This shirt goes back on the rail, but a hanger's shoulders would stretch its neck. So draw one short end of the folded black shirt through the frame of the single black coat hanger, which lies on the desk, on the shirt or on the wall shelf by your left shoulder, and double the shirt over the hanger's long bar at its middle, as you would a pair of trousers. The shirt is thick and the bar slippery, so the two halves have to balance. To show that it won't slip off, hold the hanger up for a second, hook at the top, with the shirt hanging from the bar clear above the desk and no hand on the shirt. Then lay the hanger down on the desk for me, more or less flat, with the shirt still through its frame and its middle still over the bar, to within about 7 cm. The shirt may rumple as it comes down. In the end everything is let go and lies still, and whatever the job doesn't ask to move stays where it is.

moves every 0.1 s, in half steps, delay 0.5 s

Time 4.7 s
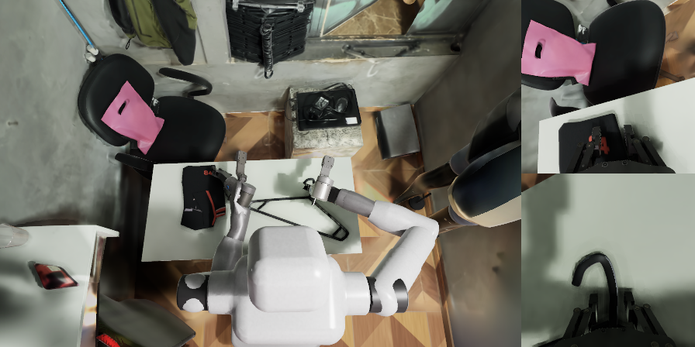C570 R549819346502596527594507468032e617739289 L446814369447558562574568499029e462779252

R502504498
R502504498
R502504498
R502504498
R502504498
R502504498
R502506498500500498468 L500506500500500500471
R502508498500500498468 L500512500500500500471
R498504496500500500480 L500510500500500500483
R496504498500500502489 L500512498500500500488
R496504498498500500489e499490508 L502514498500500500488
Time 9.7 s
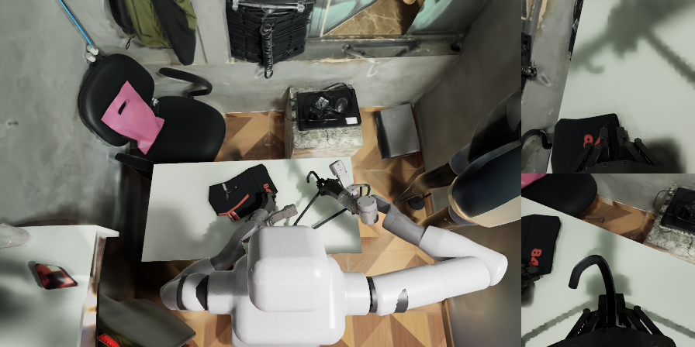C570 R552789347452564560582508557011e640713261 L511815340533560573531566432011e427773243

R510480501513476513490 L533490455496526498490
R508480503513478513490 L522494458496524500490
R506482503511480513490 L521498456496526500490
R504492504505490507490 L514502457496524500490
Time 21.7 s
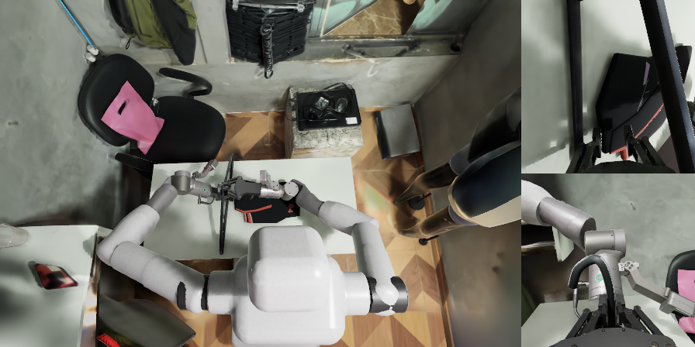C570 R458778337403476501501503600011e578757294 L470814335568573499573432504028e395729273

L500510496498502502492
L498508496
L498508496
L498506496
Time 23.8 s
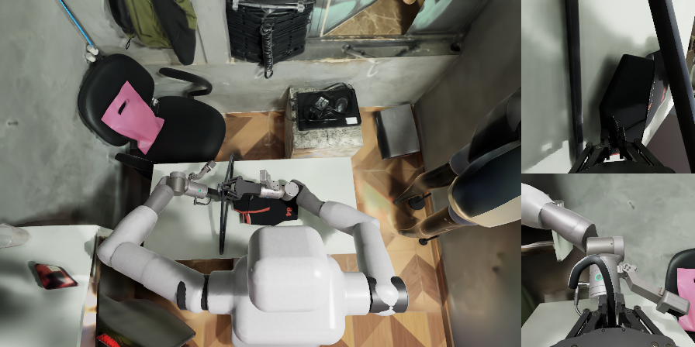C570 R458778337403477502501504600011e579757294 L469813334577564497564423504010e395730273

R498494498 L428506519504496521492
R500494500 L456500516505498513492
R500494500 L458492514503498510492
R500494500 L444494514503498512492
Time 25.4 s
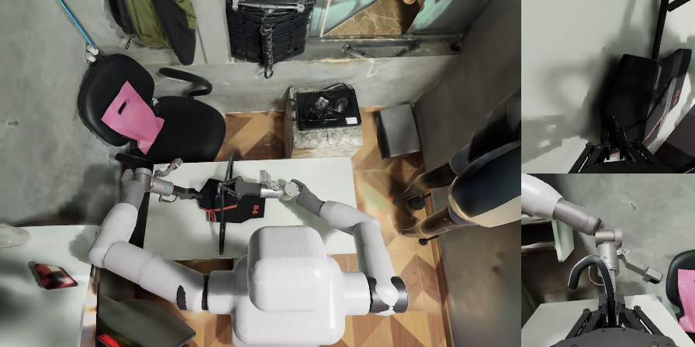C570 R458777337403477501501504600011e579757294 L433814336568574497574433505010e393722273

L491492513
L499492512
L505490513
L507490513
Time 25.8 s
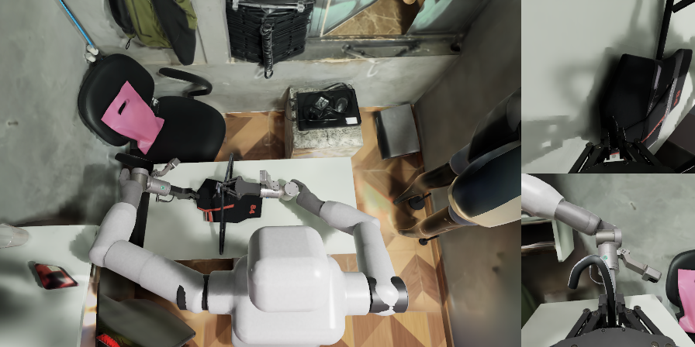C570 R458777337403477501501504600011e579757294 L430814336568574498574432505010e393722273

L507490511
L505488511
L505490509
L503494506
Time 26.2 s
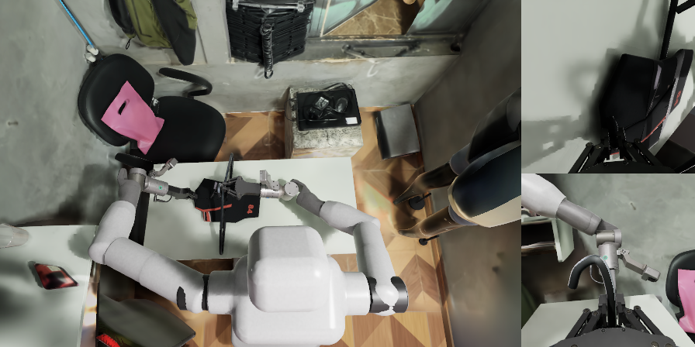C570 R458777337403477501501504600011e579757294 L428815336567574498574433505010e393720275

L502496502
hold
hold
hold
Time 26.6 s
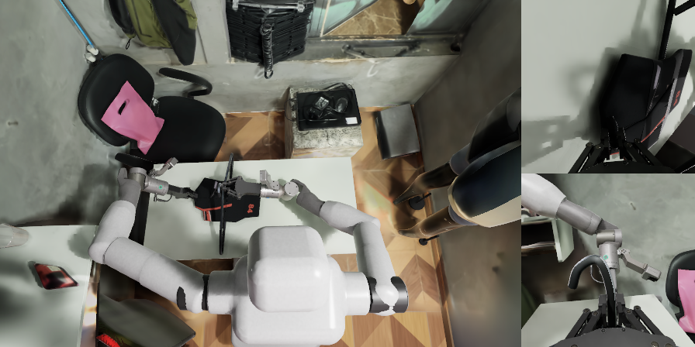C570 R458777337403477501501504600011e579757294 L428814337568574498573432505010e393720275

hold
L498498500500500500522
L500498500500500500522
L500498500500500500518
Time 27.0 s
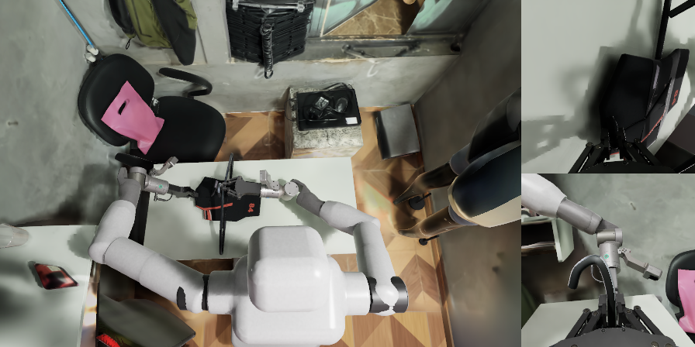C570 R458777337403477501501504600011e579757294 L429813337568573499573432504010e393720275

L498498498
L482482500
L465468504
L455462507e497472506
L455462505e499472506
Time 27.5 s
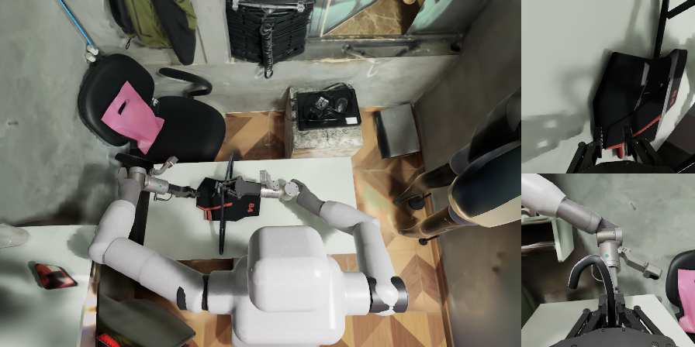C570 R458777337403477501501504600011e579757294 L429813338569573499573432504028e393720275

R500482500 L455460505
R500462502 L459458506
R502452500 L475474506
R502450500 L490492503
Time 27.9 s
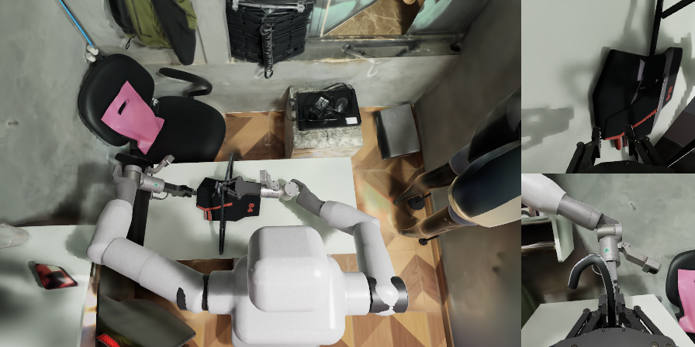C570 R458777337403477501501504600011e579756295 L425809338569572499572431504030e393718275

R502448502502500502490
R500444502
R500444502 Le503486508
R502440502 Le503482510
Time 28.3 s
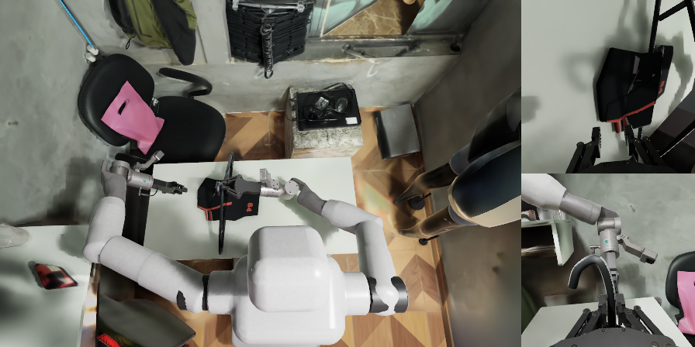C570 R458773337403477502501504600011e582755295 L418801339569573499573431504030e393714275

R502436504
R502432504e516490504
R500436502e512494501
R502444504
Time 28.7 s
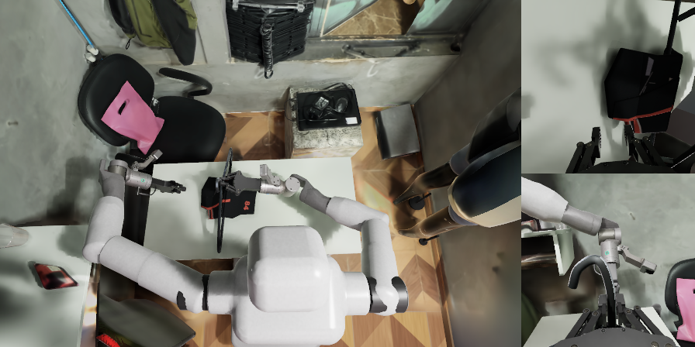C570 R458763338403476502501504600011e586752297 L417800339569572499572431504030e392713275

R500458502
R502472502 Le503486508
R500476500 Le505484511
R500478502 L496502498
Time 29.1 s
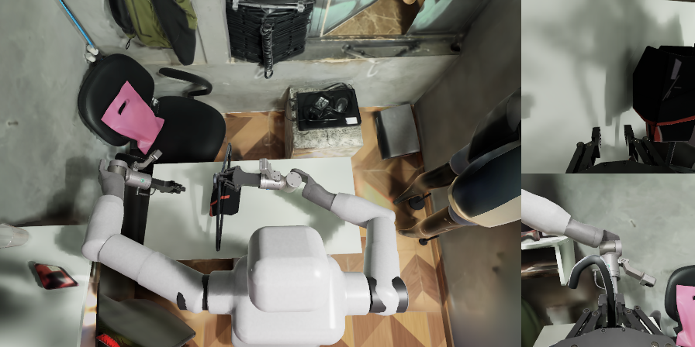C570 R458751338403477502501503600011e590749299 L417800339568573499573432504030e393711276

R500474502
R502478502
R502482502
R502482502
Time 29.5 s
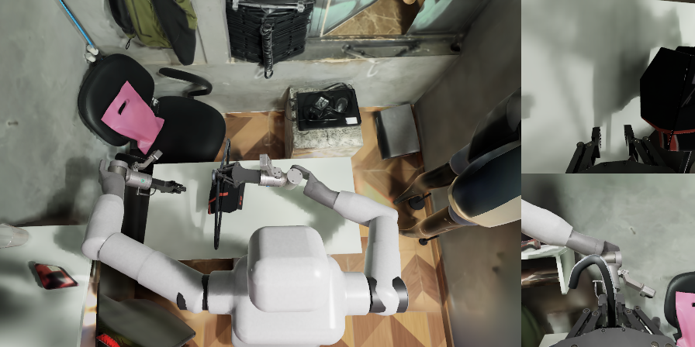C570 R458744338403476502501503600011e592747299 L417800339569573499573431504030e393710277

R500482502
R500482502
R500488502
R500494502
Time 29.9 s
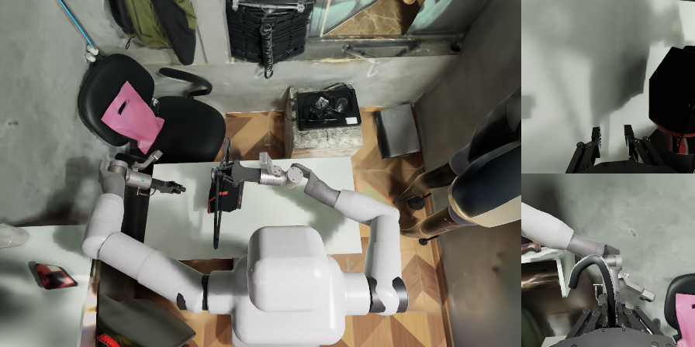C570 R458741339403476501501503600011e592746300 L417800339568573499573432504030e393710278

hold
hold
hold
hold
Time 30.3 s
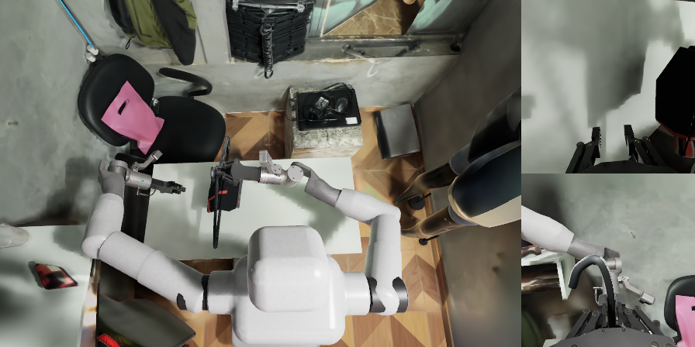C570 R458738339403476501501503600011e593745300 L417800339568573499573432504030e393709278

hold
hold
hold
hold
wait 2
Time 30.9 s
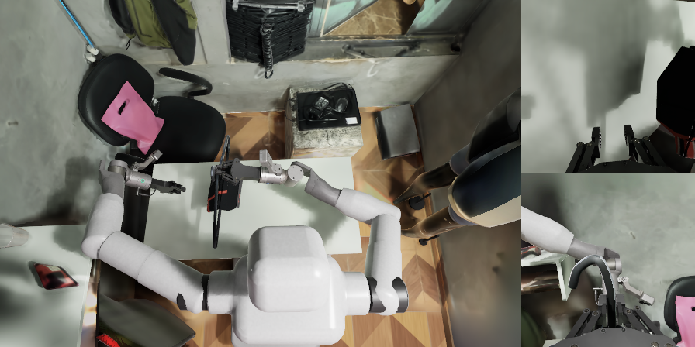C570 R458738339403476502501503600011e593745300 L417800339568573499573432504030e393709278

hold
hold
hold
hold
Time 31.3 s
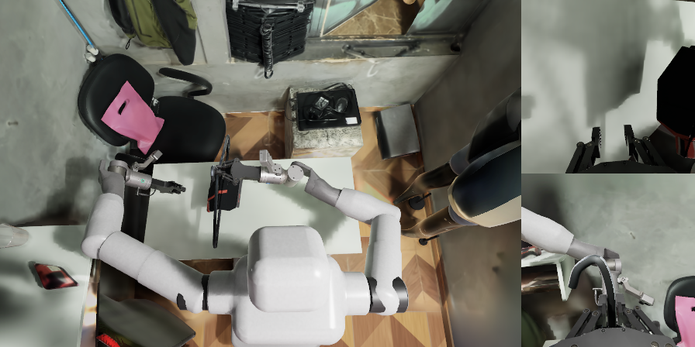C570 R458738339403476502501503600011e593745300 L417800339568573499573432504030e393709278

hold
R526516499498500496490
R551532497499500492490
R546532499499500492490
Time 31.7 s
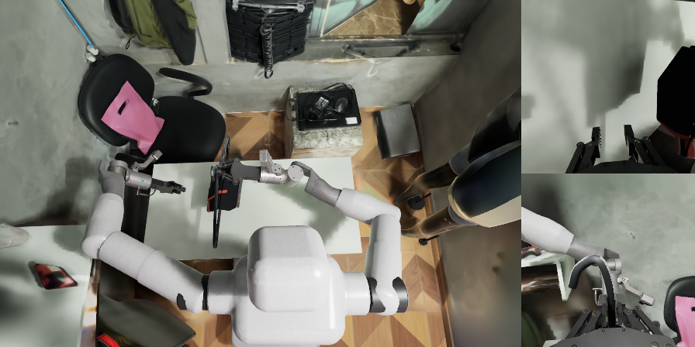C570 R458738339403476502501503600011e593745300 L417800339568573499573432504030e393709278

R545536495499500492490
R555540492499500490490
R547538497497502490490
R545538495497500490490
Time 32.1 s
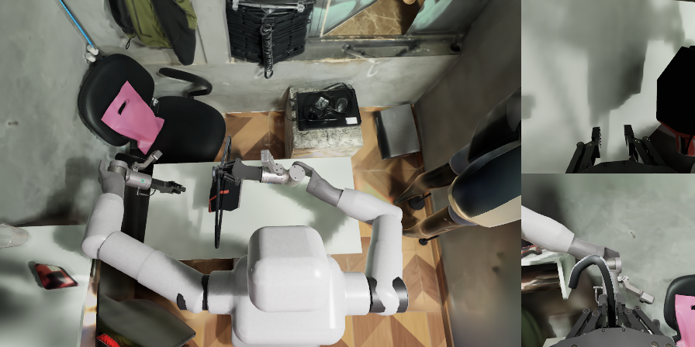C570 R461739339403477502501503600011e595745300 L417800339568573499573432504030e393709278

R551542491499500490490
R541536496499502492490e529502477
R527540493498500484490e524496482
R523546492497498474490
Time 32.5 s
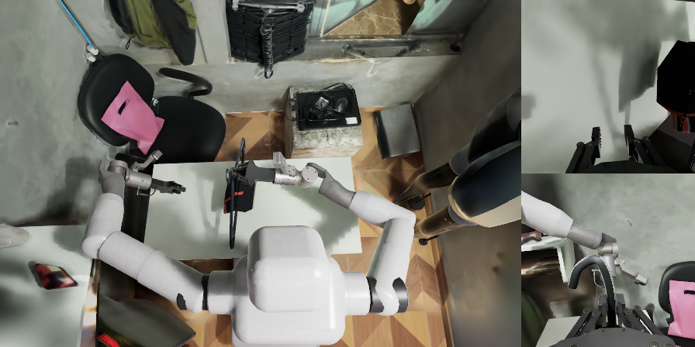C570 R471745339401483503502504600011e604743296 L417800339568573499573432504030e393709278

R518556498497500466490
R506556499498500462490
R501562494498498460490
R502562496498498460490
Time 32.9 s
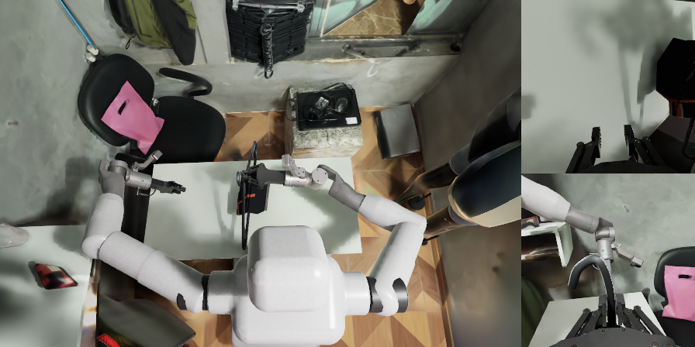C570 R479752339400491503503504600011e610742293 L417800339568573499573432504030e393709278

R500564496496498459490
R499562494498498462490
R497564494498498462490e476494522
R498566496498498462490e470498523
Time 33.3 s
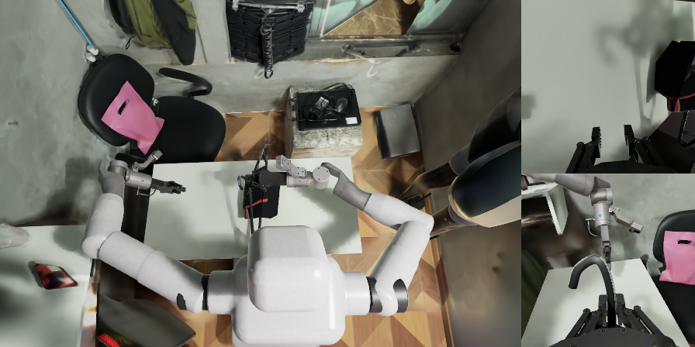C570 R481763339401515503504506600011e613737294 L417800339568573499573432504030e393709278

R496562498498500462490
R500564500498500460490
R498564498496498461490
R498564500498500462490
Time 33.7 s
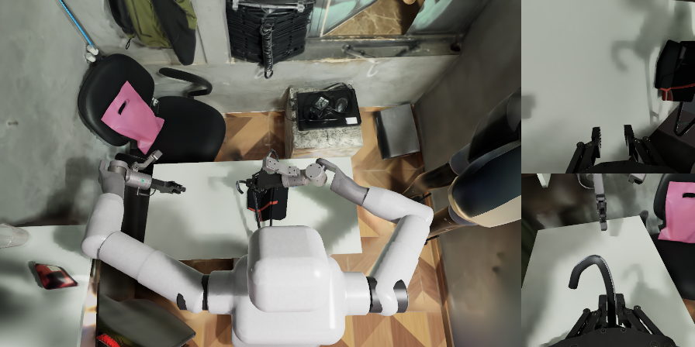C570 R482777339410543502506507600011e610733298 L417800339568573499573432504030e393709278

R498564502498500462490
R496564498498498462490
R498560500498498464490
R500552500497500470490
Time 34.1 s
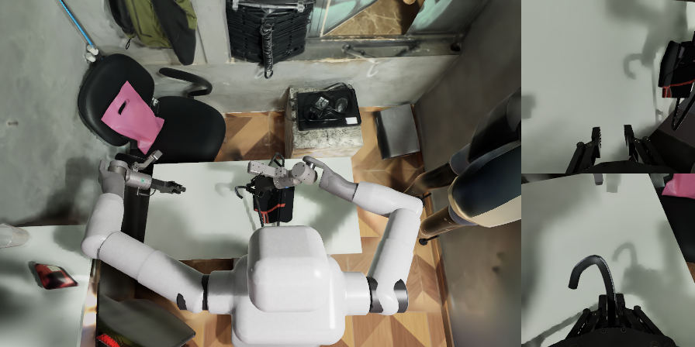C570 R481789338425566501508508599011e602732304 L417800339568573499573432504030e393709278

R502544502498500476490
R504528500499500486490
R504524500499500488490
R506526501499500486490
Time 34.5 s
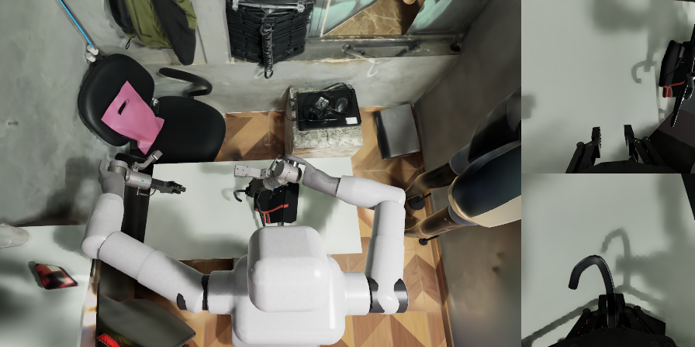C570 R480801338445584499510507599011e590730310 L417800339568573499573432504030e393709278

R504526498499500486490
R506524499499500488490
R506524499499500488490e473484507
R506524499499500488490e471480509
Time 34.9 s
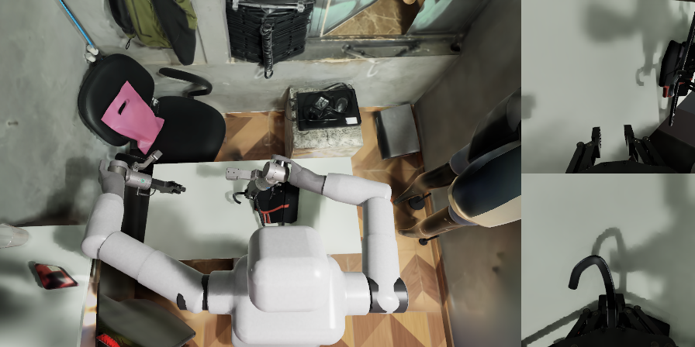C570 R480807338457590498511507599011e581729312 L417800339568573499573432504030e393709278

R508522503499498488490
R508516503501500492490
R508510505
R506508501
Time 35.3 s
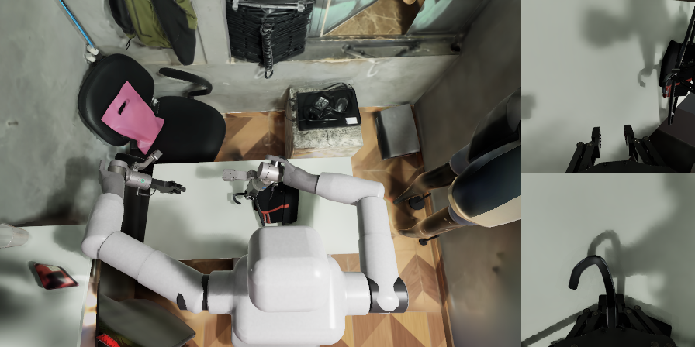C570 R479811338464593498511507599011e576728313 L417800339568573499573432504030e393709278

R504506496
R504506496
R504506496
R504506496
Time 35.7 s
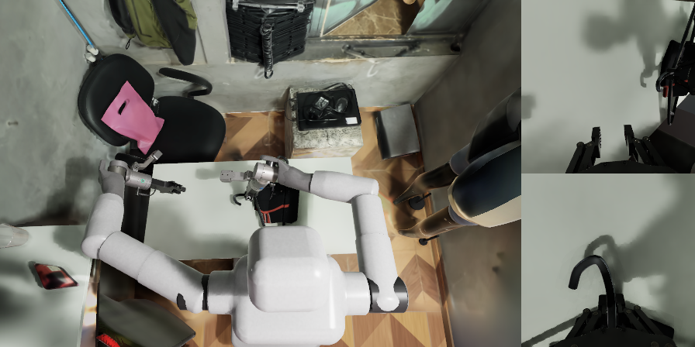C570 R480813339469595498512506599011e571726314 L417800339568573499573432504030e393709278

R504504498
R502504498
hold
hold
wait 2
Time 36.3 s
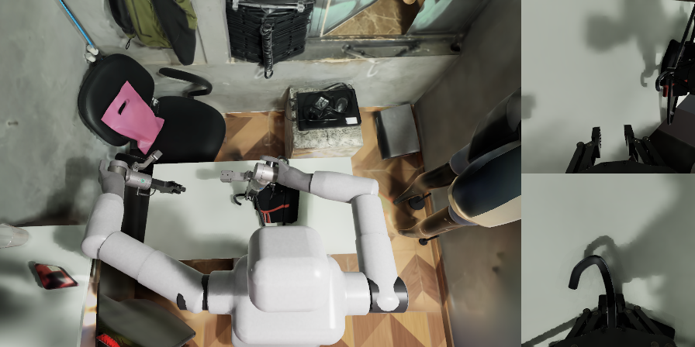C570 R480814339470595498512506599011e571726314 L417800339568573499573432504030e393709278

R502500500500500500521
R502500500500500500521
R500500502500500500518
hold
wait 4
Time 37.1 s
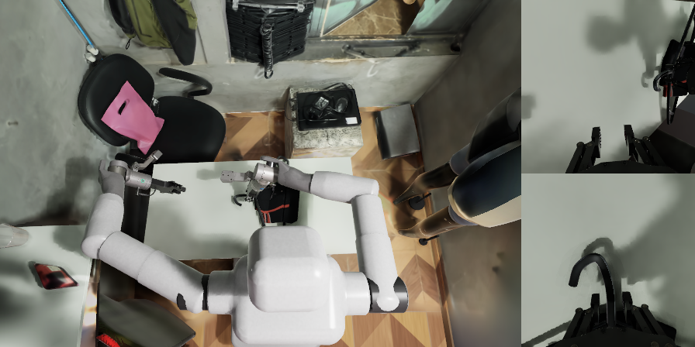C570 R480814338470595497512506599029e572726314 L417800339568573499573432504030e393709278

hold
R506478501
R512458501
R514438503
R514430505
R510418505e519440512
R510412505e517430512
R509444509
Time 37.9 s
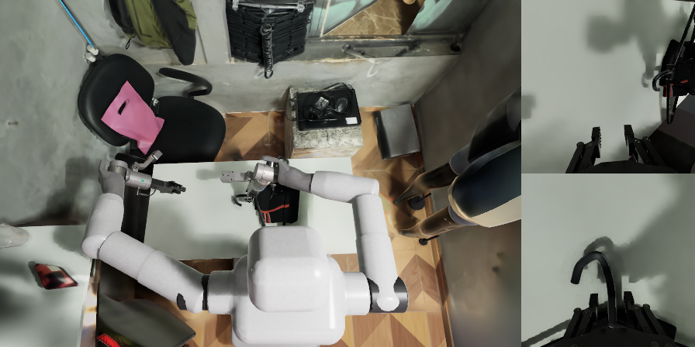C570 R481812338470595497512506599031e572725314 L417800339568573499573432504030e393709278

R505480507
hold
hold
hold
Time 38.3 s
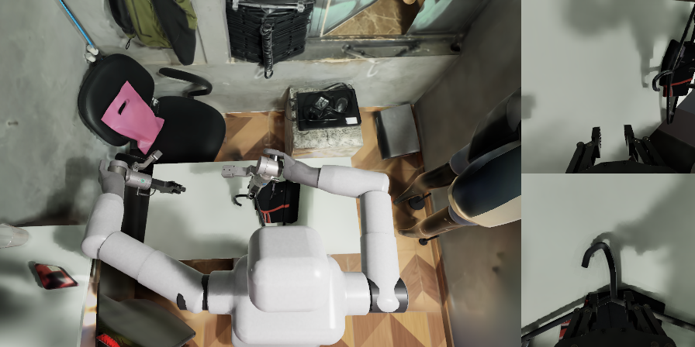C570 R483798338469595496512508599031e576717316 L417800339568573499573432504030e393709278

hold
hold
hold
hold
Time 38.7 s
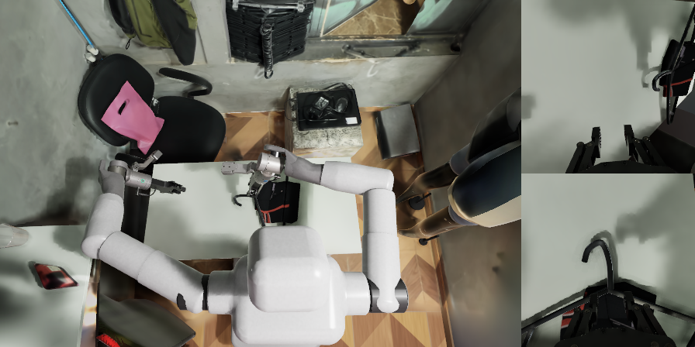C570 R484793339470595497512506599031e577712317 L417800339568573499573432504030e393709278

hold
hold
hold
hold
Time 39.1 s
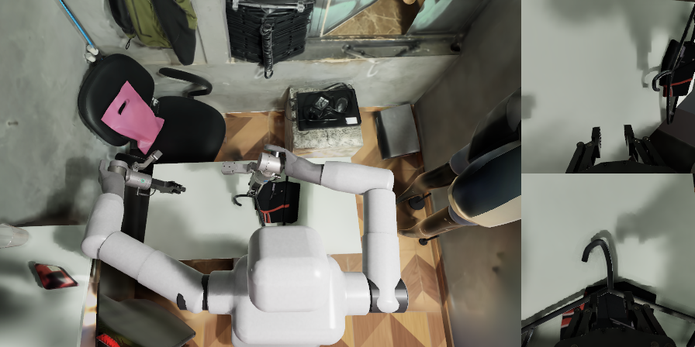C570 R484793339470595497512506599031e578712317 L417800339568573499573432504030e393709278

hold
hold
hold
hold
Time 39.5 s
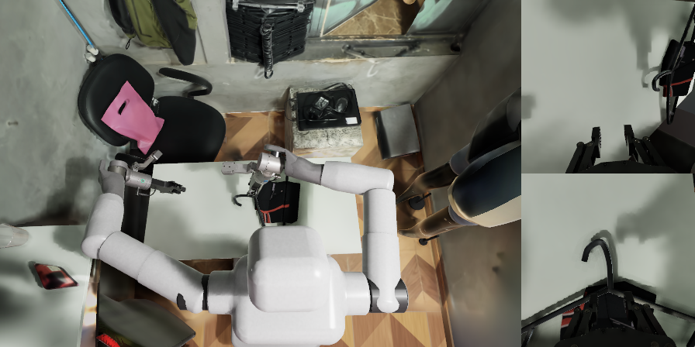C570 R484793339470595497512506599031e578712317 L417800339568573499573432504030e393709278

done
